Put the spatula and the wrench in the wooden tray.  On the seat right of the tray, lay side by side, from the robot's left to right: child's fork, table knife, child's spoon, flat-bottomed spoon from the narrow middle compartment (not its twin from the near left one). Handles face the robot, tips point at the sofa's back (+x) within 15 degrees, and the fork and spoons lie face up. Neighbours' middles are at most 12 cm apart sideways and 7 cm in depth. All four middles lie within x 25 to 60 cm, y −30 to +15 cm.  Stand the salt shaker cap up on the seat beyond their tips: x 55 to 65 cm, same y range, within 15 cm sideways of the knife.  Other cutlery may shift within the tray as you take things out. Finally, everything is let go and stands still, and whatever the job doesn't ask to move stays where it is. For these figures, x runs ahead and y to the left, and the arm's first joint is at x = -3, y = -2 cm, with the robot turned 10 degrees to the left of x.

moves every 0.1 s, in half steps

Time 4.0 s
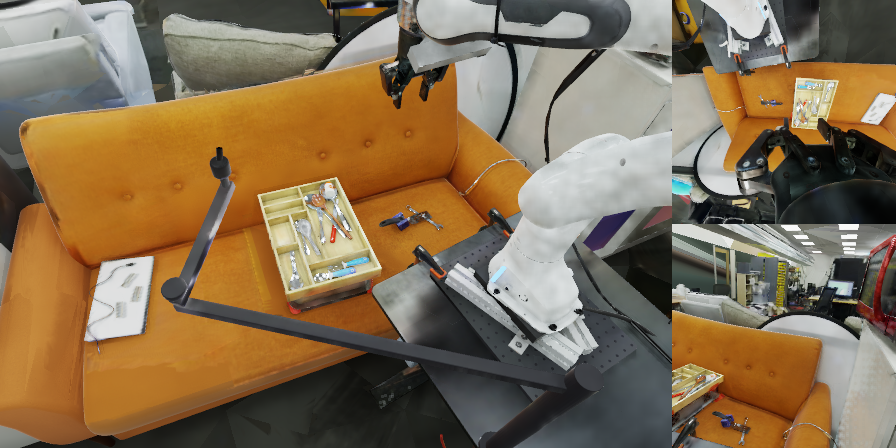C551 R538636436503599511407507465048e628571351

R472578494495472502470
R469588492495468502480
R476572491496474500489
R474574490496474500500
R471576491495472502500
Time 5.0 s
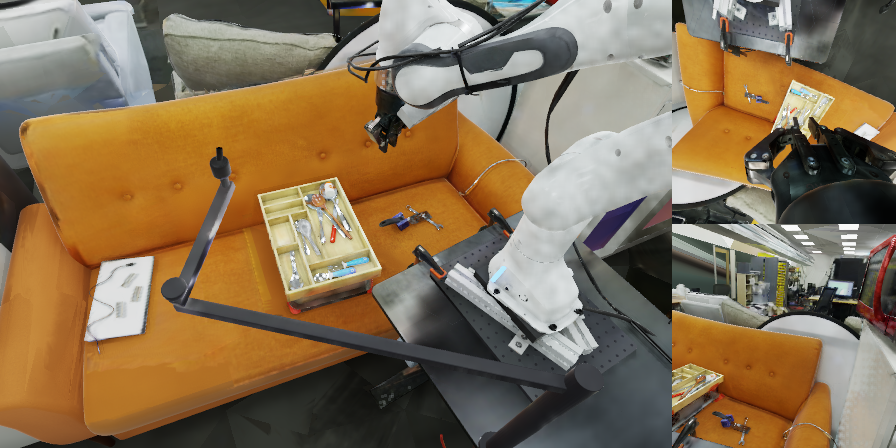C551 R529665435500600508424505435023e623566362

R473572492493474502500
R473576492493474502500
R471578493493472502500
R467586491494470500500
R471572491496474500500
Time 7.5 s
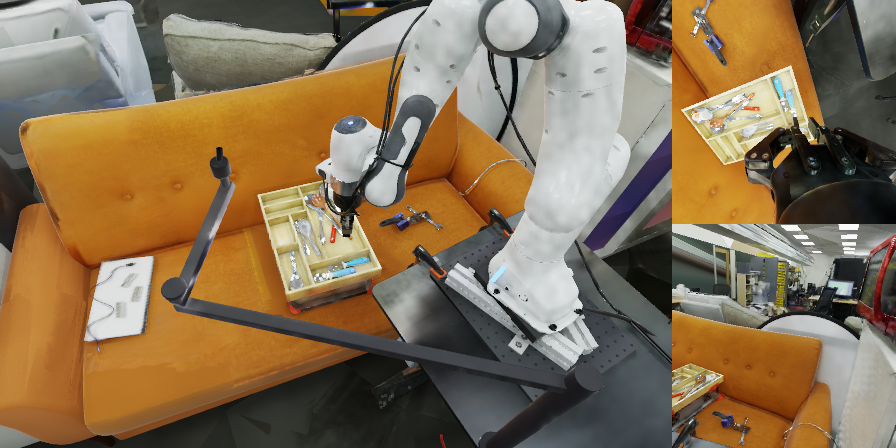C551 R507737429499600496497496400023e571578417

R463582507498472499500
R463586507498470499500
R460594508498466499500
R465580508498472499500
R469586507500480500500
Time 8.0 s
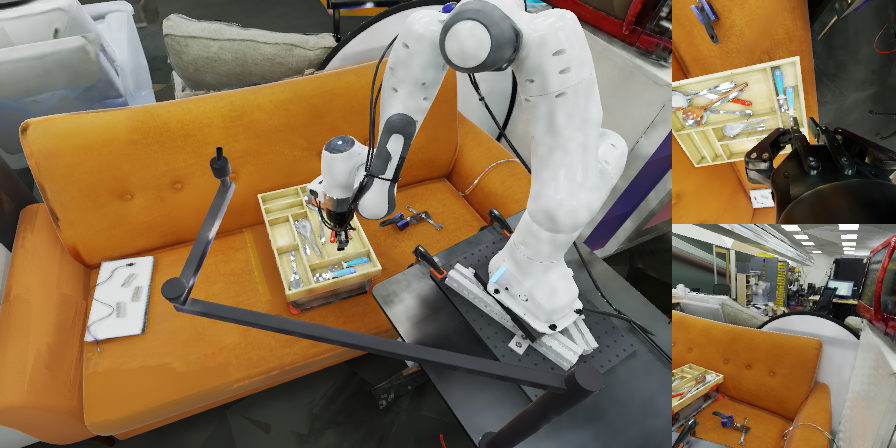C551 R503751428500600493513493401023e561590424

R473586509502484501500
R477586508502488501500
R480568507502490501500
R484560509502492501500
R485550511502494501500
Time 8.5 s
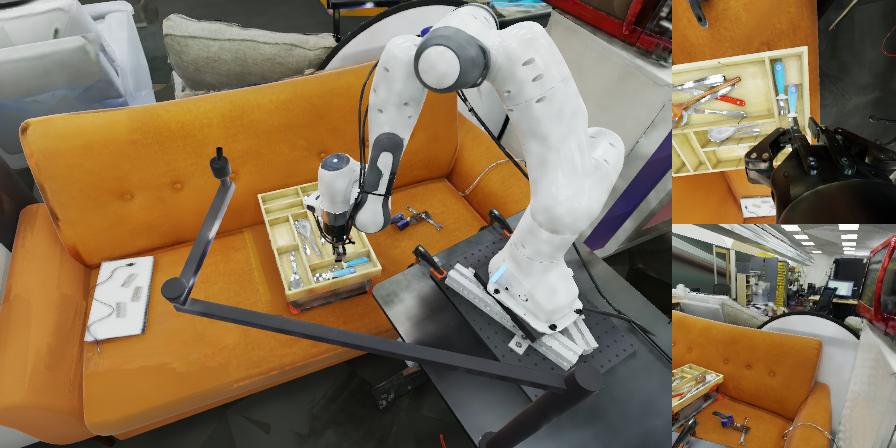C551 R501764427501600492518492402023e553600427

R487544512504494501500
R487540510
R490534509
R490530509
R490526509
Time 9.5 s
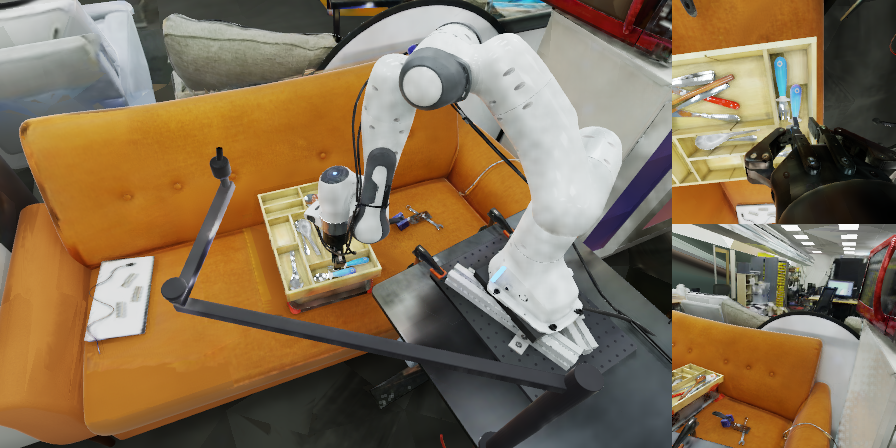C551 R500773427501600493519493402023e549609427

R492506510
R491504512
R493502508
R496502505
hold
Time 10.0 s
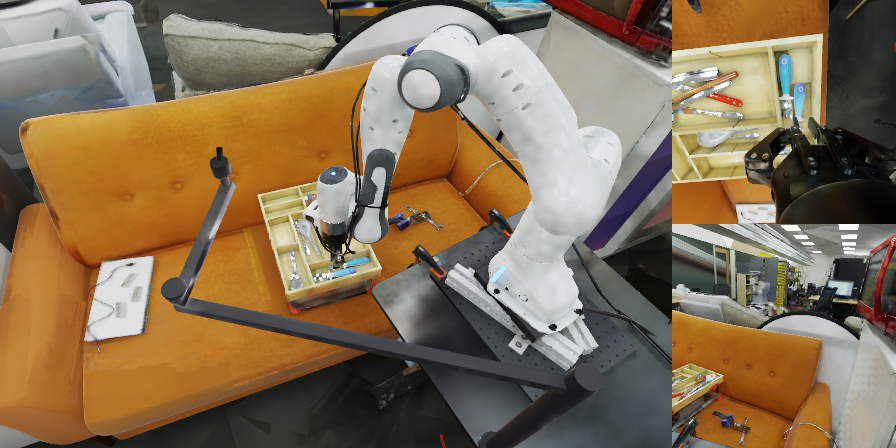C551 R499774428500600494521494402023e548609427

hold
hold
hold
hold
R498516499
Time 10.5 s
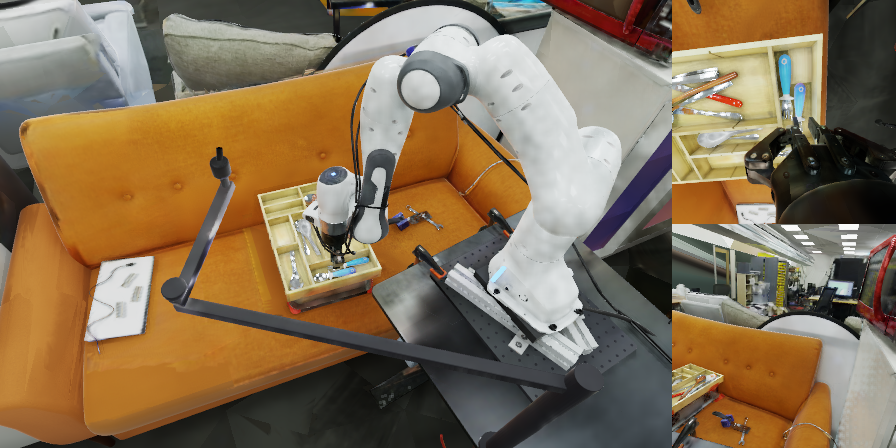C551 R499774428500600494520494402023e548610427

R494532498499496502500
R494542498
R494546498
R496544499
R496540499
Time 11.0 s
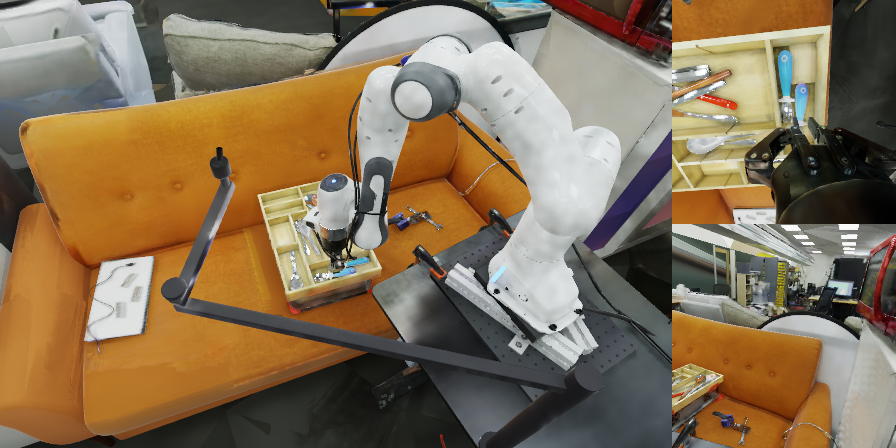C551 R499780428500600494521494402023e546615427

R496528500
R496524500
R496522500
R496522500
R496518500
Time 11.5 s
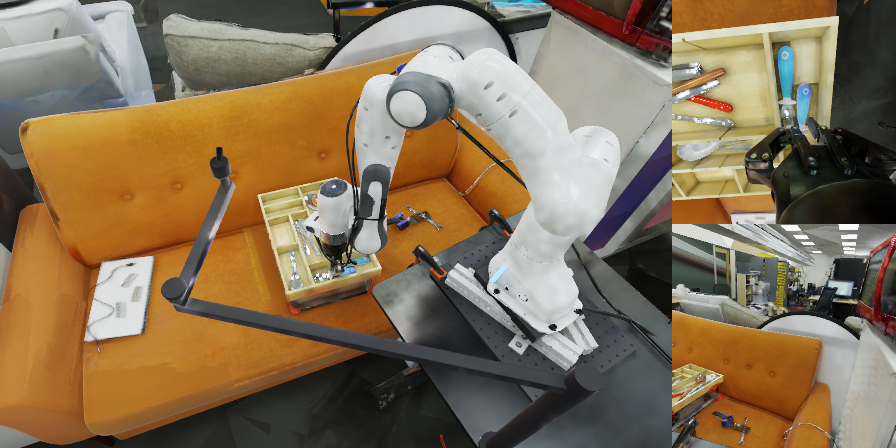C551 R499785427500600494522494403023e544619427

R496518499
R497516497
R498518495
R500512496
R499508497
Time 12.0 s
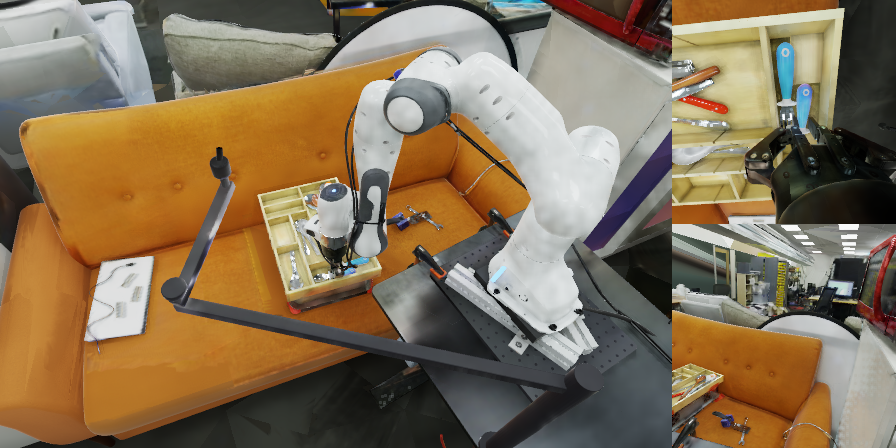C551 R499788427500600494522494403023e543622427

R498504499
hold
hold
hold
hold
R498502499500500500477
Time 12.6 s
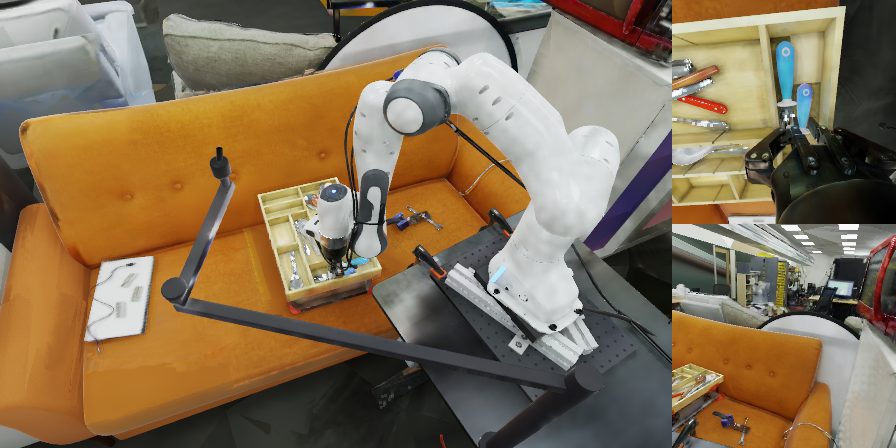C551 R499788427500600494522494403021e543622427

R500502500500500500477
R500500500500500500480
R501500498500500500482
R501500498500500500482
R501500498500500500482
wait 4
R500482500
R500464500
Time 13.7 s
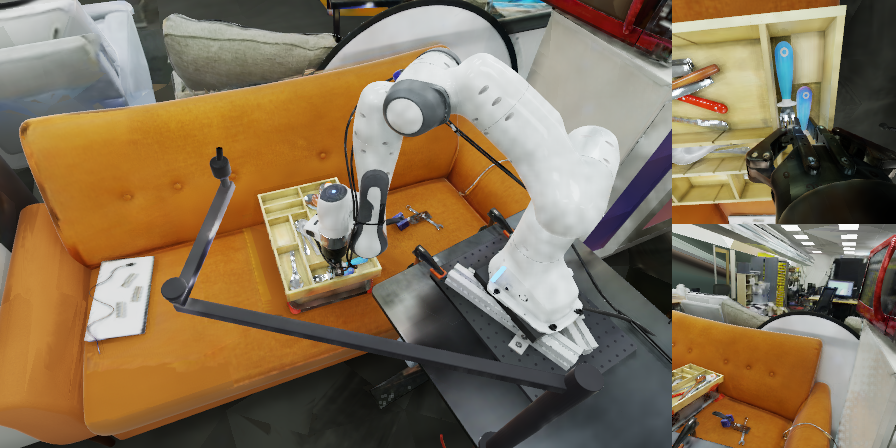C551 R499788427500600494522494403018e543621427

R501446503
R501428503
R502402505
R502382505
R505396504
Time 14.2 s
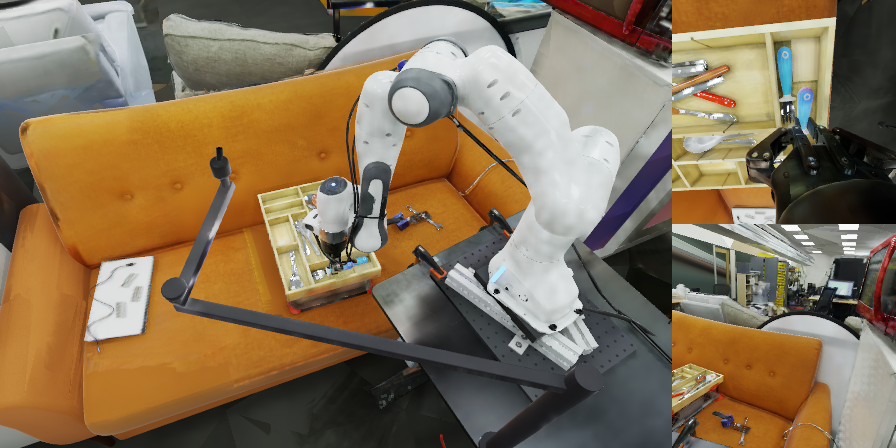C551 R498780427499600495522495403018e545616426

R506418500
R510444497
R513464494
R515474495
R516476498
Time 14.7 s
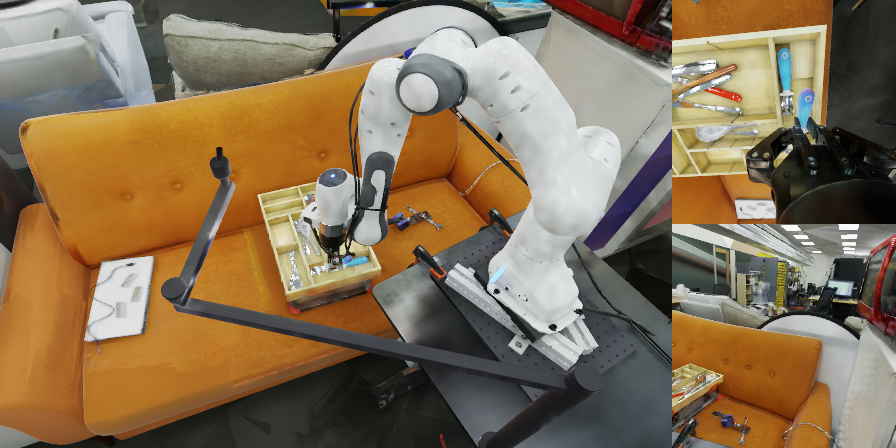C551 R497774427498600495522495403018e547610426

R515478500
R512480503
R507488503
R504494501
R500502500
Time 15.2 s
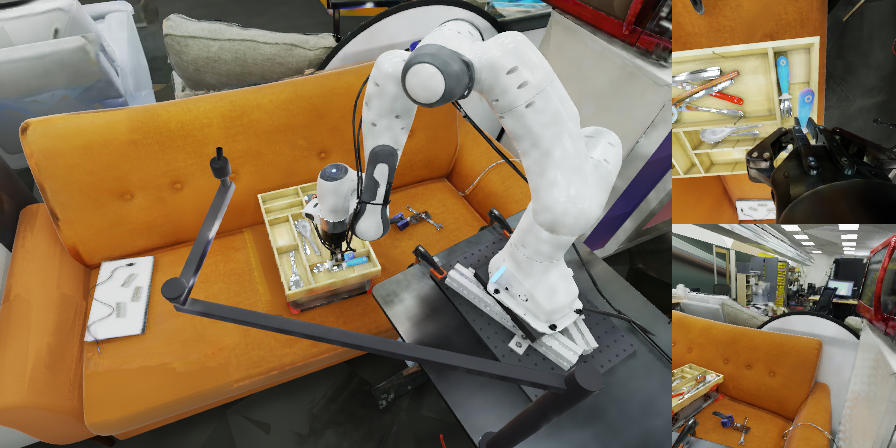C551 R499771428500600494521494402018e549607427

R498504499
R498506499
R496506500
R496506500
R496506500
R496506500
R496506500
R496506500
R521506519501512498490
R544506536501522498490
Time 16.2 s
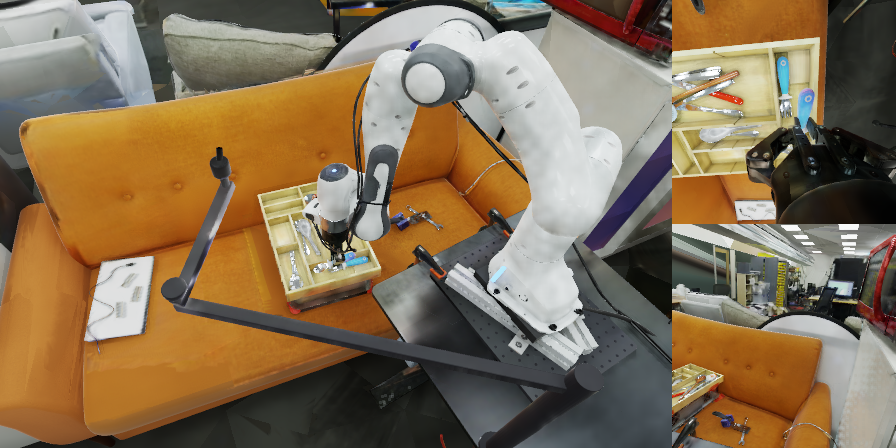C551 R500771428500600494521494402018e550607427

R566504551501532496490
R580502559501538498490
R584498561503542499490
R583492558504542501490
R581488555504542500490
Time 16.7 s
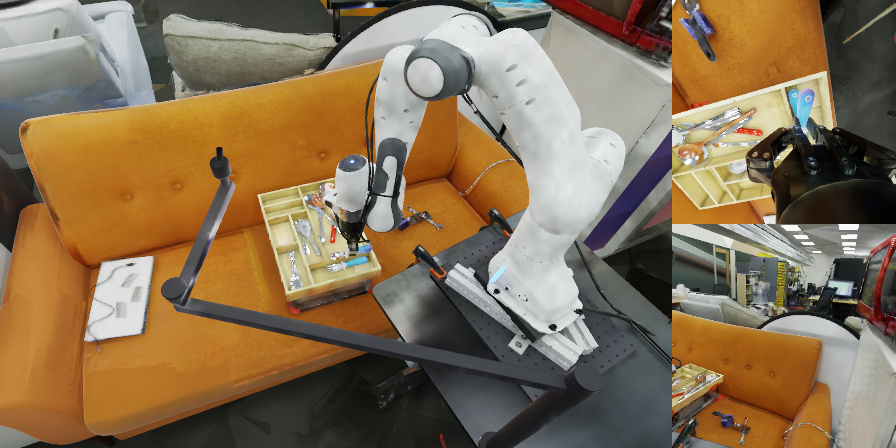C551 R514774440502600495501495400018e553607432

R580484555504542500490
R580482555504544500490
R581478557504544500490
R581478557504544501490
R581478557504542501490
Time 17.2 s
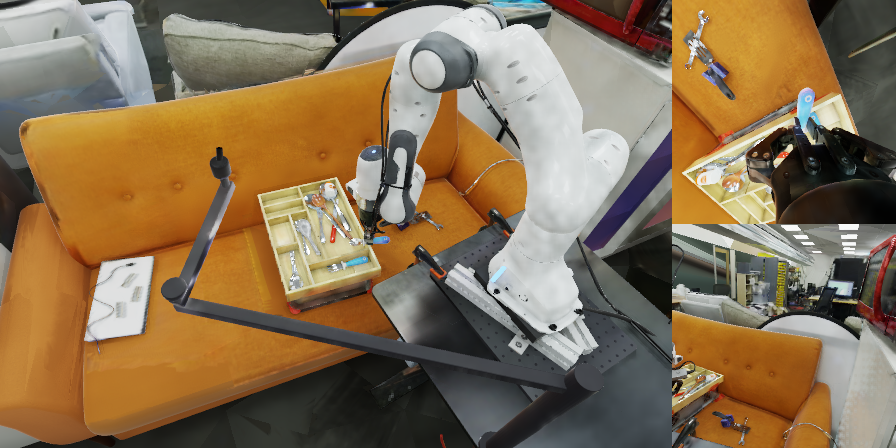C551 R529774451503600496478497403018e558606437

R581478557504542500490
R583480558504544500490
R579480557504544500490
R580486555504544500490
R580492555504546500490
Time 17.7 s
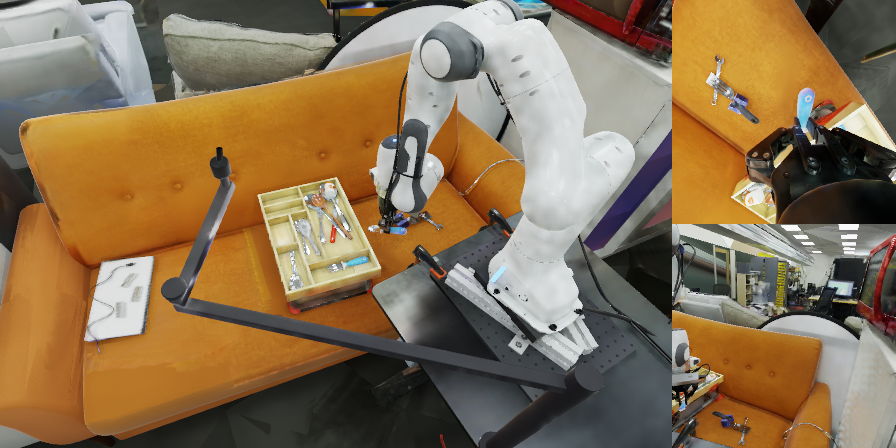C551 R544774462504600496456499410017e565605443

R571494549506542500490
R567510548506544500490
R566526545506546500490
R555532536504542500490
R550552532504542500490
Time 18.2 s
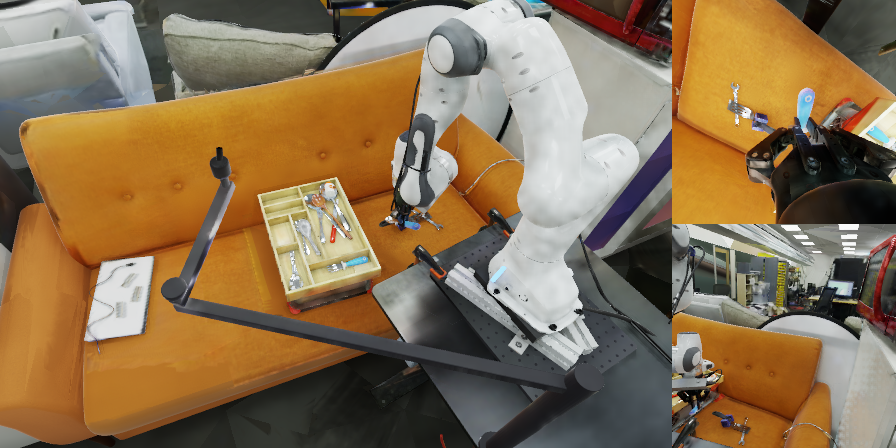C551 R556776469506600497436501423017e570608448

R544568535507544498490
R536570534507540498490
R533582530507540498490
R530592527507540498490
R530596529507542498490
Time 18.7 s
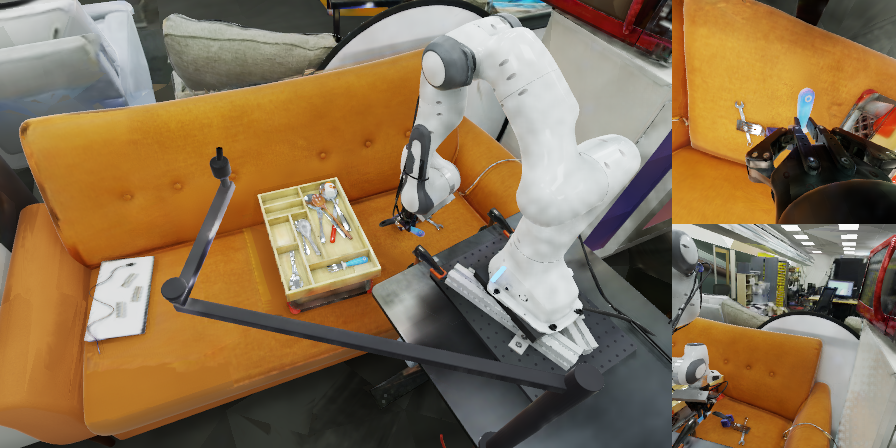C551 R564788472507600497420504440017e570619453

R530602529507542498490
R530606529509542499490
R528604528509542499490
R521580523508532501490
R513572522506524500490
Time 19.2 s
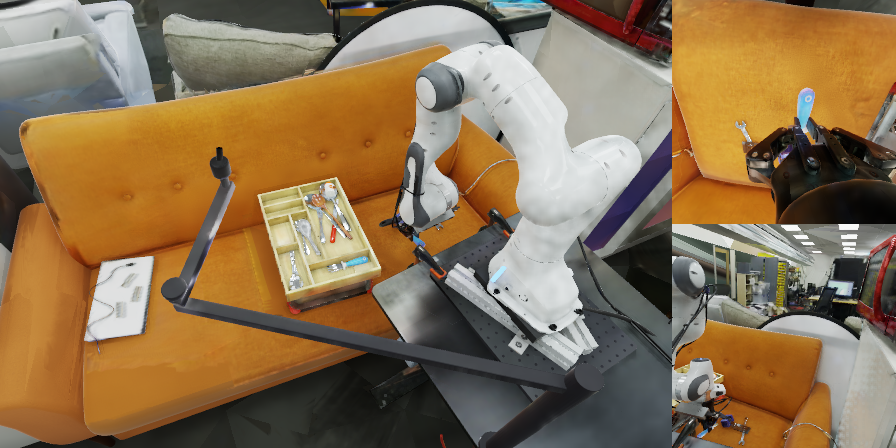C551 R569804474509600497410506457017e570634457

R509564521506520500490
R505558521506518502490
R506552517506516502490
R505546515506514502490
R503540514506510502490
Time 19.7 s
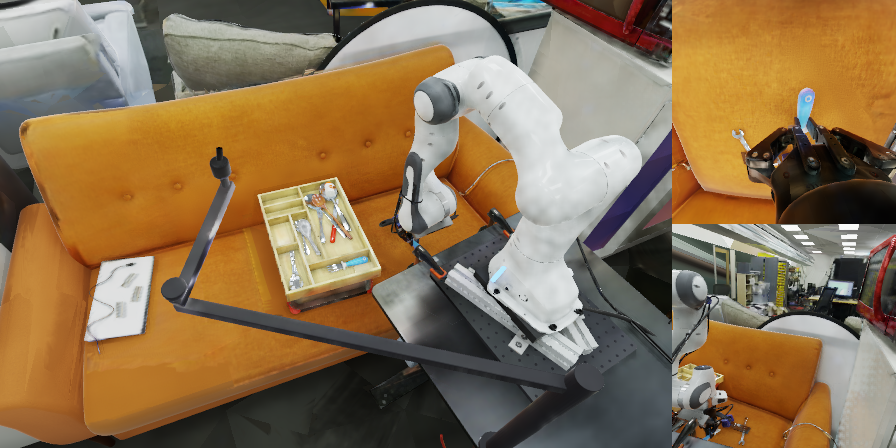C551 R570813475509600497408507462017e570643458

R499534513506508502490
R499530513504508501490
R499528513504508501490
R500528511504508501490
R501526509504508501490
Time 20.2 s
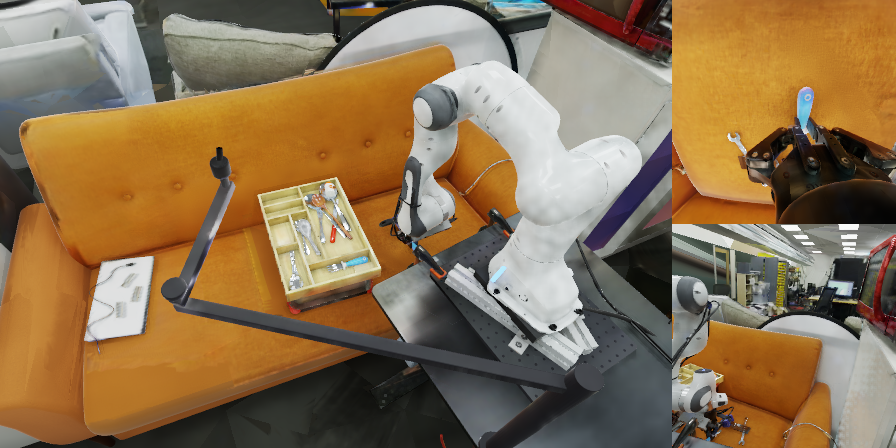C551 R570816476509600497407507463017e570647458

R501522509504508501490
R501518509504506501490
R501514509504506501490
R501512509504506501490
R501510509504506501490
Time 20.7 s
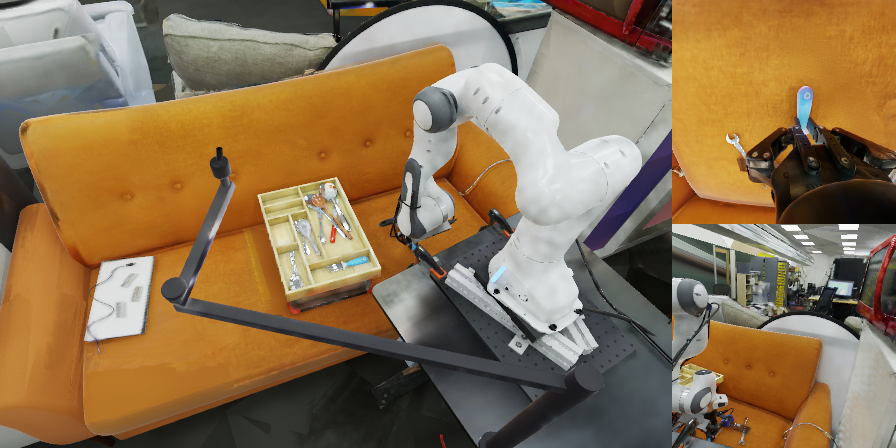C551 R570818476509600497407507463017e570648458

R501510509504506501490
R502508507504506501490
R502506505
R501502503
hold
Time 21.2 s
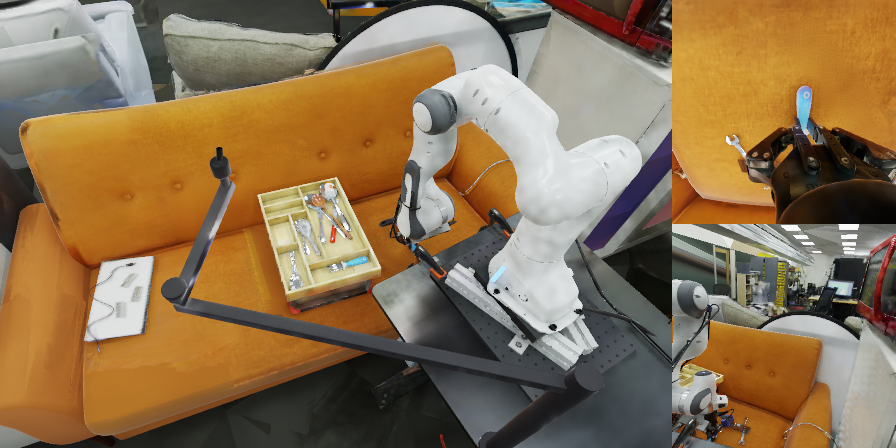C551 R570819477508600499406507466017e570650458

hold
hold
hold
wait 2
R501500498500500500514
R501500498500500500513
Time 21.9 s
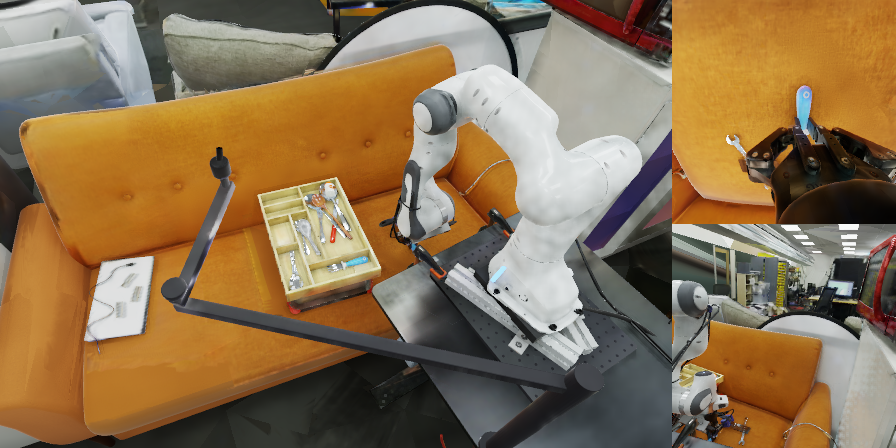C551 R570819477508600499406507466021e570650458

R501500498500500500513
R500498500500500500506
hold
hold
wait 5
R496466499
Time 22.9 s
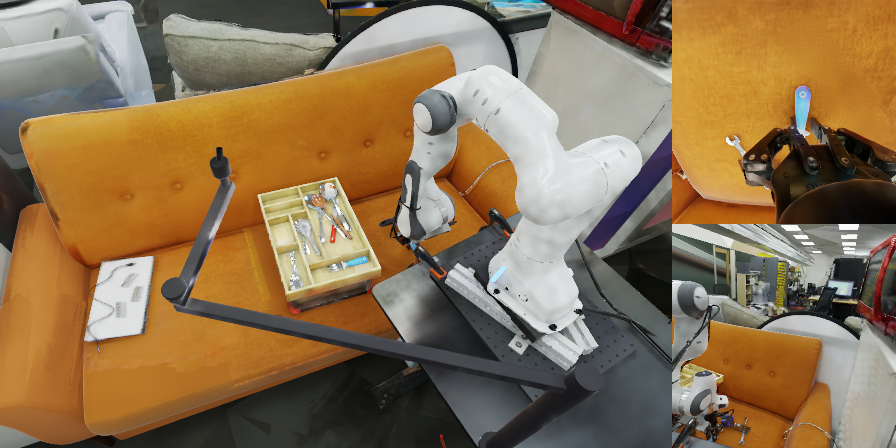C551 R570819477508600499406507466030e570649458

R492436499498498499500
R483402493497482501500
R476376484495466502500
R471360476493450502500
R471354469493442502500
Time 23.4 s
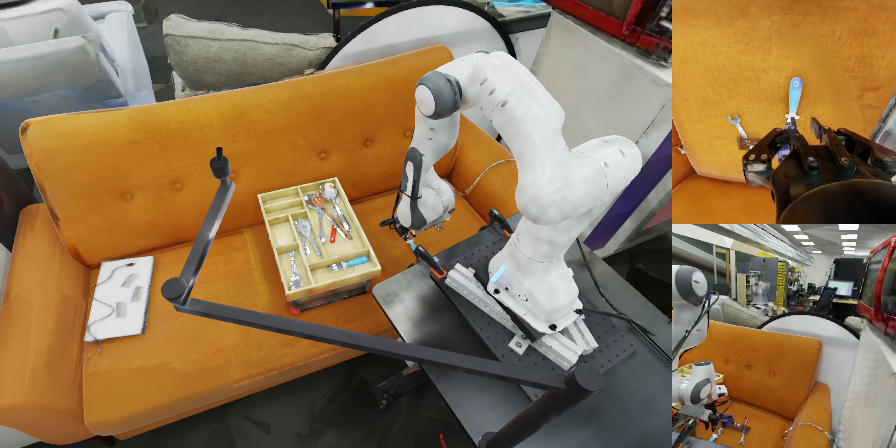C551 R565806479505600500412505454030e570637457

R471356463494440500500
R472360457492438499500
R469372453493438497500
R466382450493438497500
R457398446493438497500
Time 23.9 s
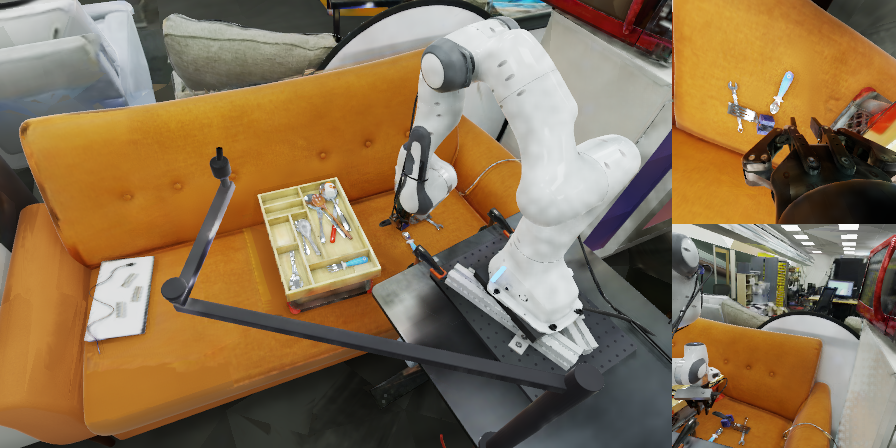C551 R556786475502600500433501426030e569618453

R449410444493438497500
R442428439494438498500
R436440438494440498500
R458456449495454496500
R455468450495456496500
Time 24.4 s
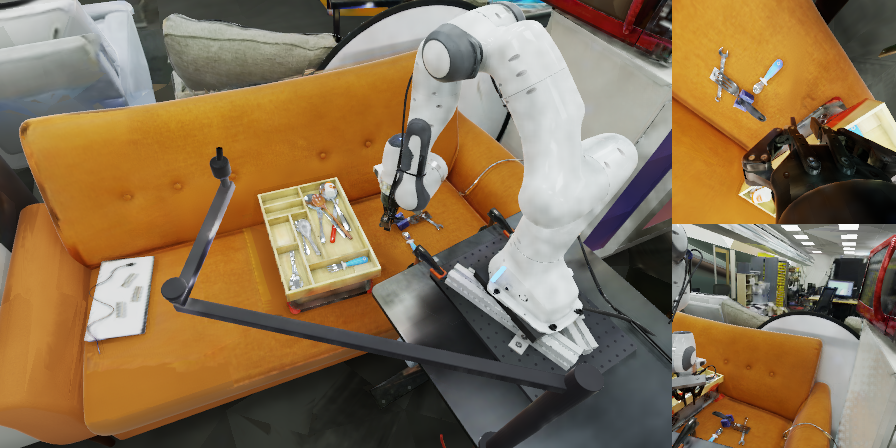C551 R543776466500600498460498408030e567608447

R451476451497454497500
R455482455497460497500
R445484453497458497500
R437488454497454497500
R444488463499458497500
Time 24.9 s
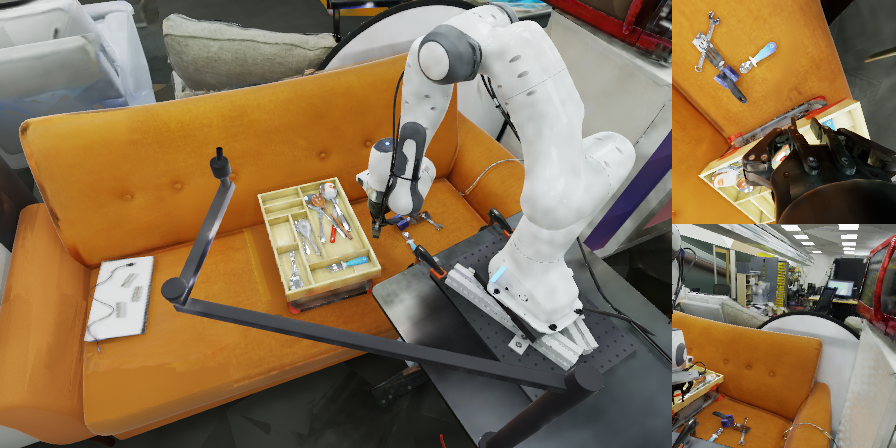C551 R531775457499600496482496402030e563607443

R438490461499456497500
R436492460499452497500
R444494463499456497500
R441496464501458498500
R447498466501460498500
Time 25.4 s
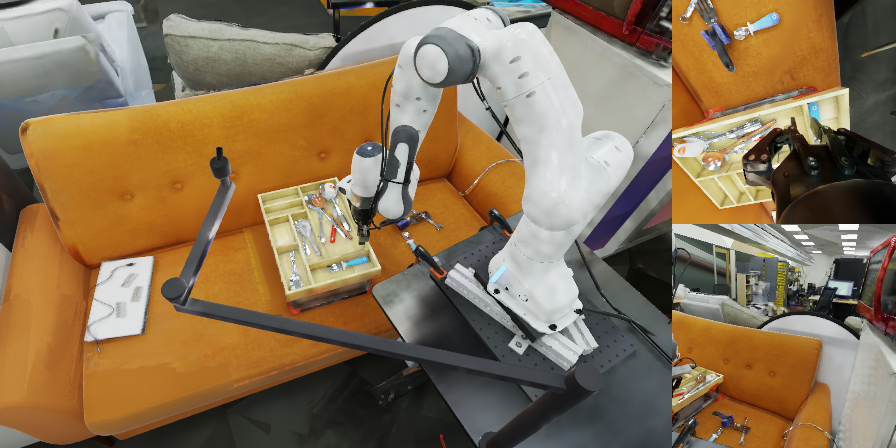C551 R519773450498600494506494400030e560607440

R450502468501462498500
R459504473500466496500
R468514479500472496500
R476520484501476496500
R482524486501480496500
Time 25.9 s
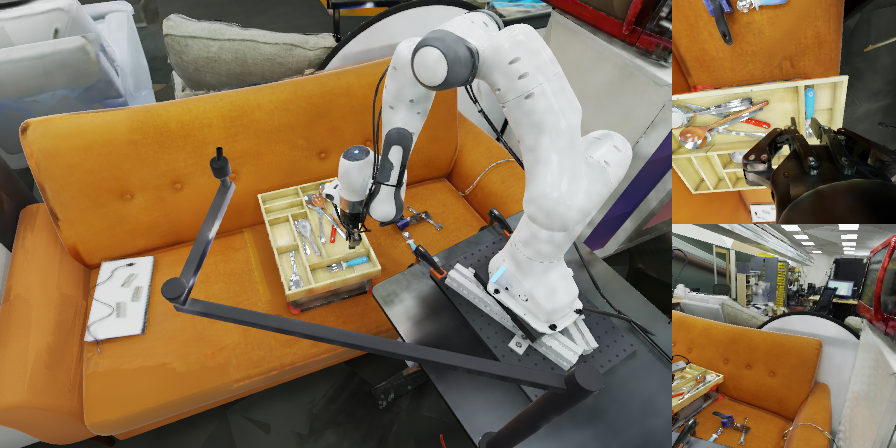C551 R511773446498600493520494402030e558608439

R486526486501482496500
R487526489501482496500
R487524489501484496500
R487522489501484496500
R489520489501484496500
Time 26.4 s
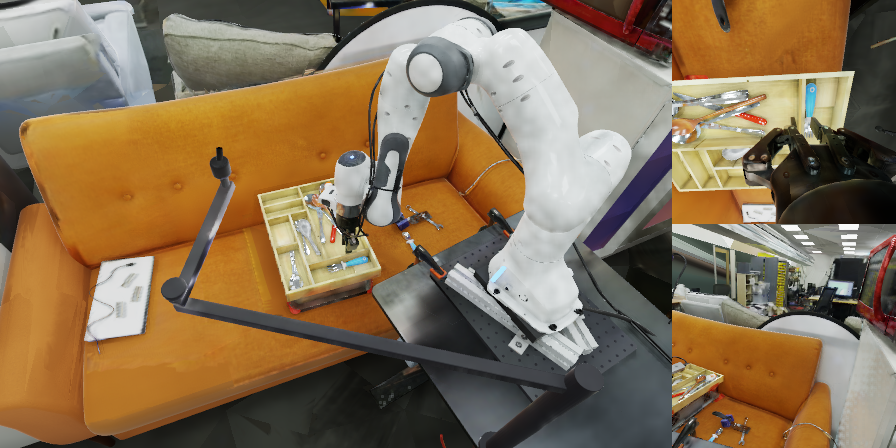C551 R508776444497600493526494404030e556611439

R492516493501486496500
R498514495502488494500
R501510496502490494500
R501508496502492494500
R503508497502492494500
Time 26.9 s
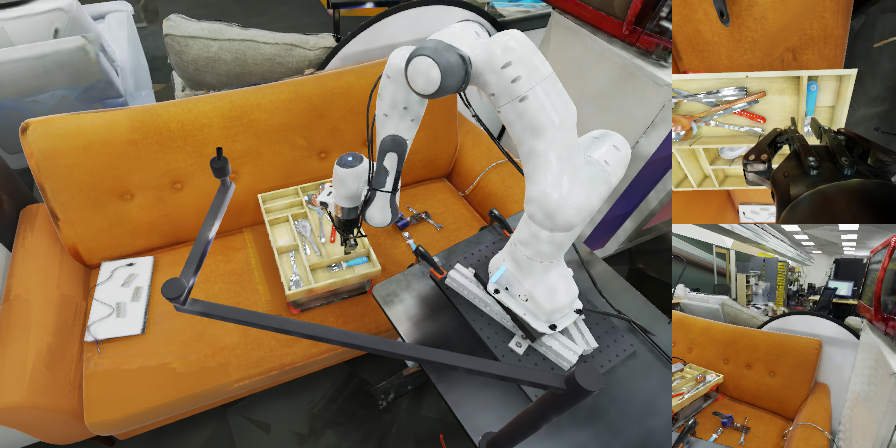C551 R508777444498600493528494404030e555612439

R503508497501492496500
R501508496501494496500
R503506499
R502504501
R501502503
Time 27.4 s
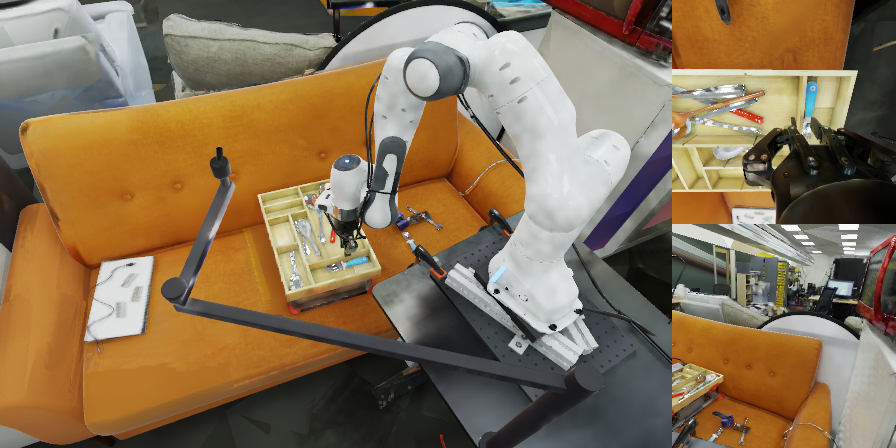C551 R508778443500600493531494405030e555613438

R502500505
hold
hold
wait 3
R499512497
R501524496
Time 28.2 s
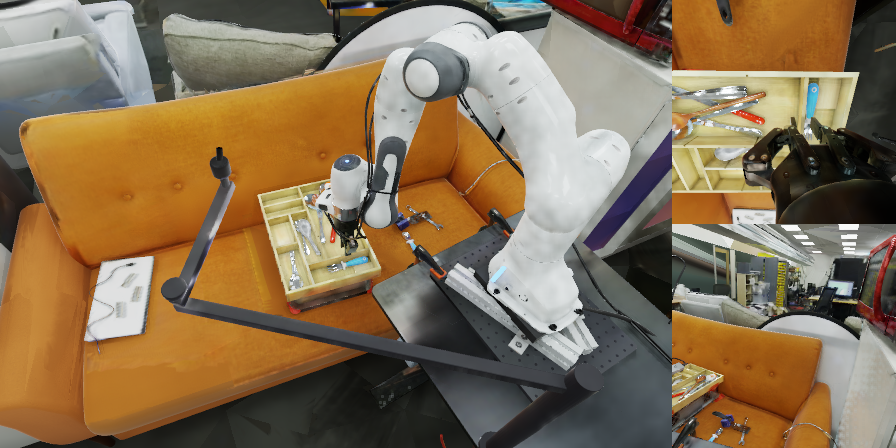C551 R508778443500600494531494405030e554613438

R500536496
R498546495
R494540500
R490532505
R487522512
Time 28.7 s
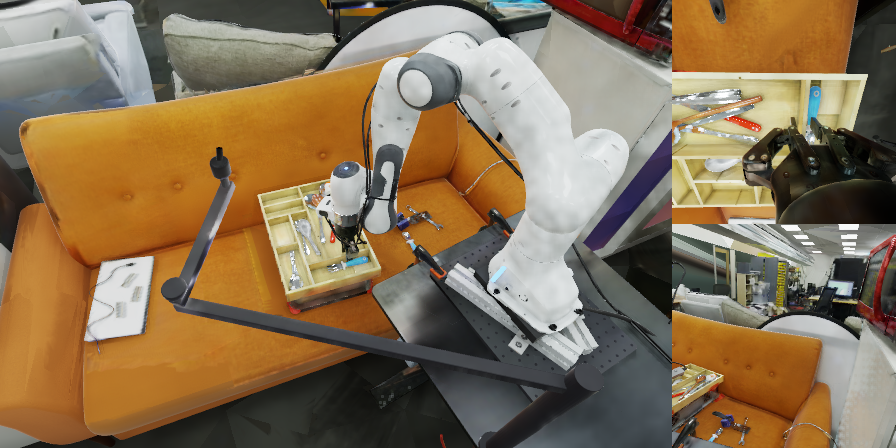C551 R509784443502600493531493405030e552618438

R485516516
R489524513
R491534507
R493532495
R494524489
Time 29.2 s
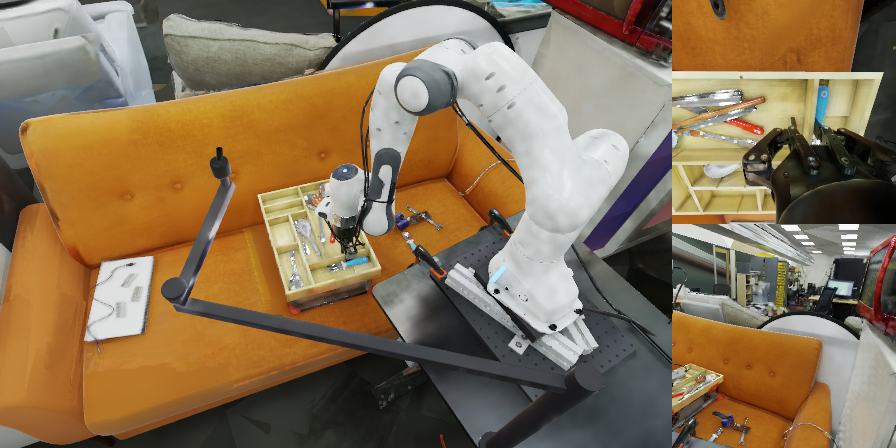C551 R508788444502600494530493405030e552622439

R489516485
R486508482
R481504477
R479504472
R477504470
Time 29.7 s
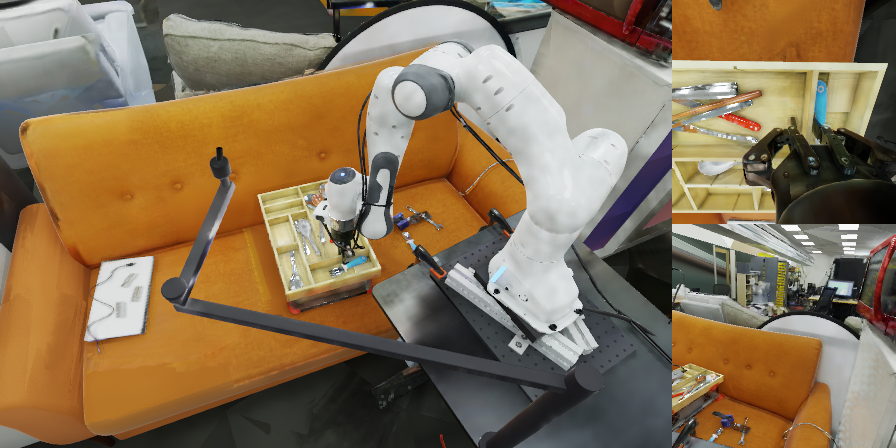C551 R506788442501600494531494405030e550623438

R479504470
R483480476
R488456480
R492432486
R497410490
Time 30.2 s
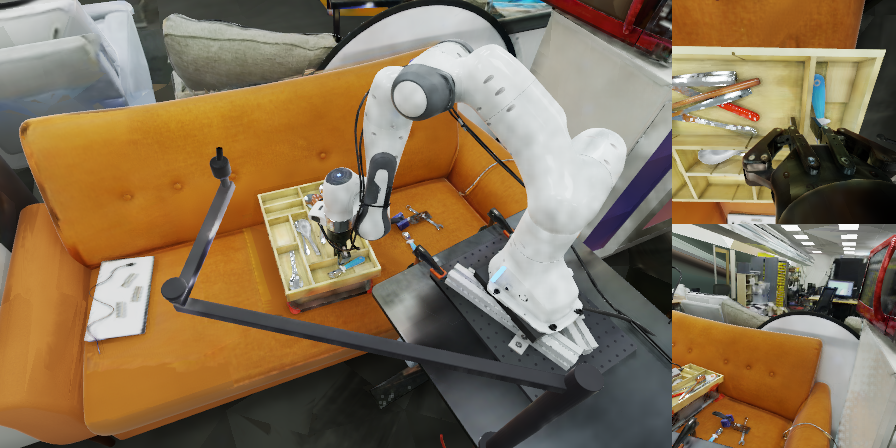C551 R502785440500600495532495405030e549621436

R515418484497490501500
R530432477496480500500
R540452470496472500500
R536468473496478500500
R531474476496480500500
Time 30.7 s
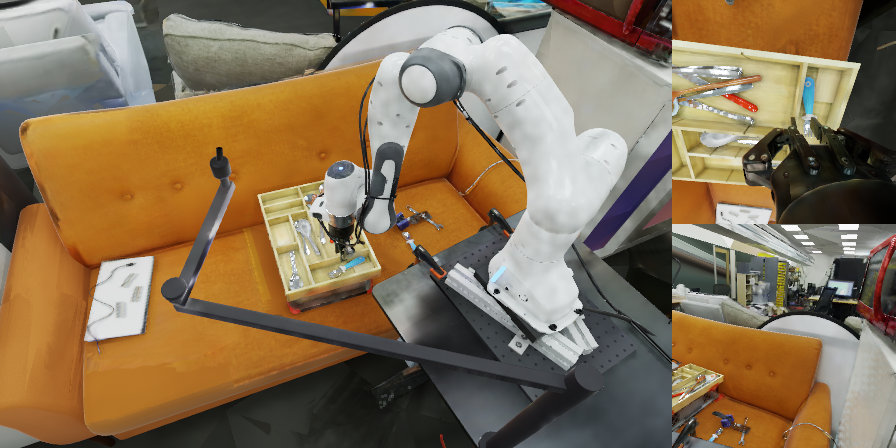C551 R504778438500600495541495409030e552614435

R523474479497480501500
R521472480497478503500
R521472480497478503500
R521472480497478503500
R520472482497482503500
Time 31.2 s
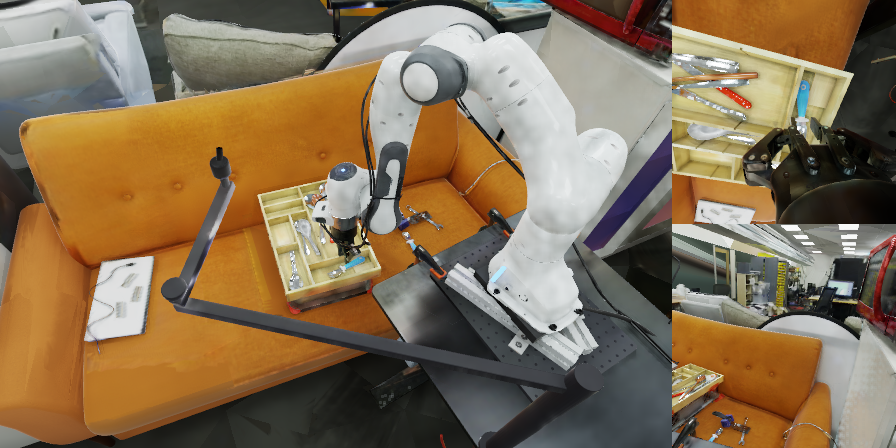C551 R507778435502600494552494415030e552612435

R514474486497488503500
R511476489498492506500
R509478493498494506500
R507478494498496506500
R508478497
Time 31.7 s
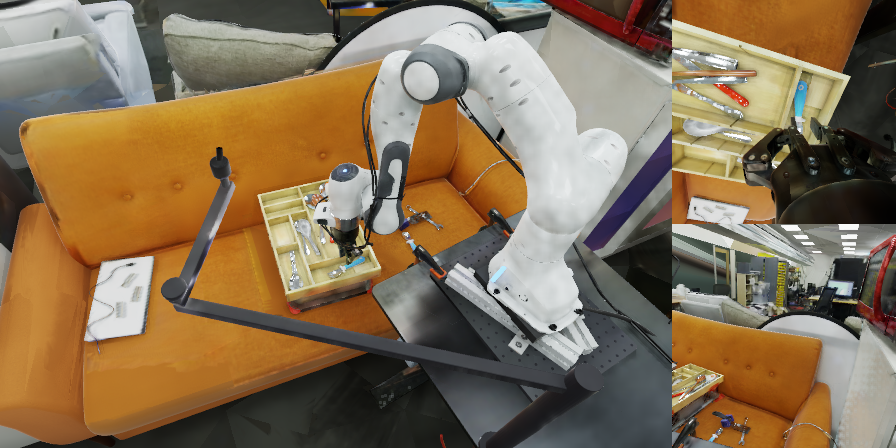C551 R508777434501600494555494416030e553611435

R508478497
R507480498
R507486498
R503492499
hold
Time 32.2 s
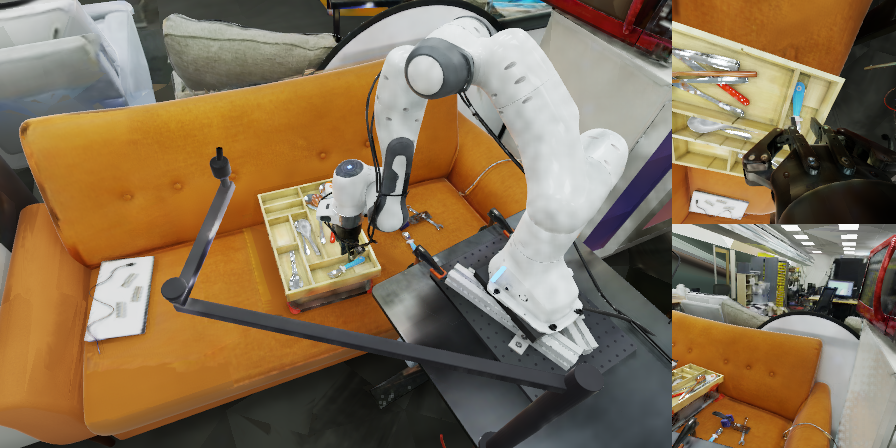C551 R509774434500600494556495417030e554609435

R497502497
R497504497
R496504499
R496504499
R496504499
R496504499
R498504499
R498504499
R497504501
R497522503499506497494
R495538502499510497494
R495550502499510497495
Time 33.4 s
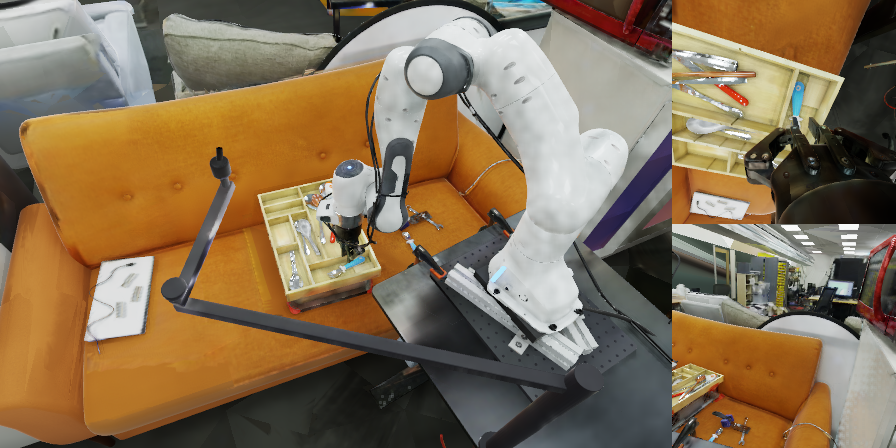C551 R509775434500600493554494416024e554610435

R496558500499508497500
R493558502
R492552503
R491546505
R491534505
